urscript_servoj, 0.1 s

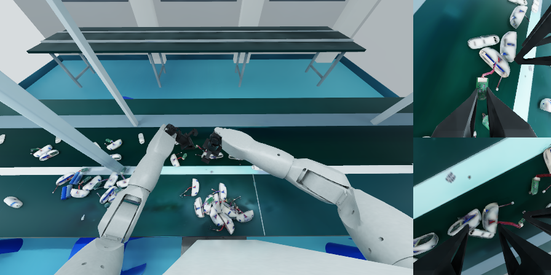R joints -44 -24 71 83 42 10 71, 556 42 71, 8 18 -98, 41 89 20, 55. L joints 21 21 -21 -72 -24 29 79, 608 149 52, 0 -57 -82, -93 -31 21, 17. Torso joints -250. Base. Head 0 54. Camera 160 59 791, 58 0 -81, 0 -100 0
servoj([-0.7763, -0.4146, 1.2376, 1.4526, 0.7353, 0.1786, 1.2465]) # right
rq_move(99) # right
servoj([0.3742, 0.3707, -0.3613, -1.2590, -0.4275, 0.5099, 1.3804]) # left
rq_move(208) # left
set_torso([-0.250])
set_base([0.000, 0.000, 0.0000])
set_head([0.0000, 0.9500])

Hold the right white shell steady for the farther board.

servoj([-0.7822, -0.3853, 1.2410, 1.4208, 0.7394, 0.1812, 1.2418]) # right
rq_move(98) # right
servoj([0.3649, 0.3709, -0.3273, -1.2461, -0.3979, 0.4965, 1.3802]) # left
rq_move(212) # left
set_base([0.000, 0.000, 0.0005])
